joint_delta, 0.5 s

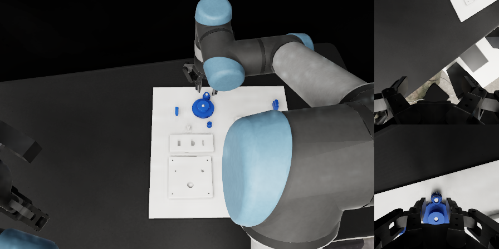R joints -183 -56 91 -125 -90 23, 668 -150 57, 1 0 -100, -44 -90 0, 34. L joints -203 -117 116 -90 -91 18, 331 249 317, 0 -2 -100, -66 -75 2, 85. Camera 116 16 900, 47 -9 -88, -20 -98 0

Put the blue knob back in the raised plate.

R500503500499500500501
